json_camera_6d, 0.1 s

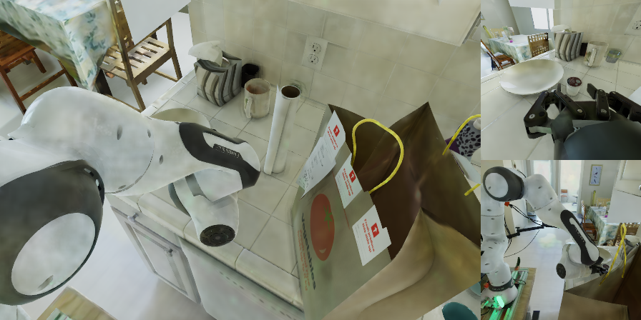R -62 -24 927, -6 -49 87, 100 -5 4, 67. Camera 762, 0 -62 -78
{"arm": {"position": [-0.062, -0.024, 0.927], "rotation": [-0.022, -0.869, -0.495, 0.998, -0.049, 0.042], "gripper": 0.067}}

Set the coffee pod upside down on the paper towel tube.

{"arm": {"position": [-0.058, -0.026, 0.949], "rotation": [-0.027, -0.871, -0.490, 0.998, -0.051, 0.037], "gripper": 0.067}}
